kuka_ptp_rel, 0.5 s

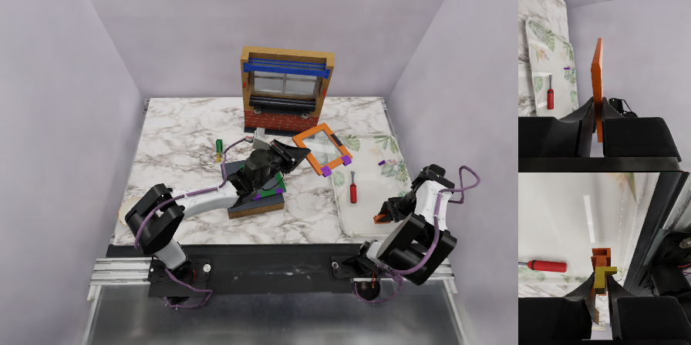R joints -39 71 47 -65 0 50, 145 -385 79, 1 -1 -100, -100 -2 -1, 12. L joints -53 92 55 34 -9 -83, 300 -105 257, 72 -69 -6, -5 -15 99, 10. Camera -167 47 949, 50 -1 -87, -2 -100 0

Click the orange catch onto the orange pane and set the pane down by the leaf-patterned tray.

R: PTP_REL {A1 12.22, A2 1.27, A3 7.61, A4 -1.56, A5 -0.41, A6 -7.67}
R: GRIP(0.0)
L: PTP_REL {A1 6.53, A2 3.54, A3 -4.25, A4 11.85, A5 18.58, A6 9.44}
L: GRIP(0.0)
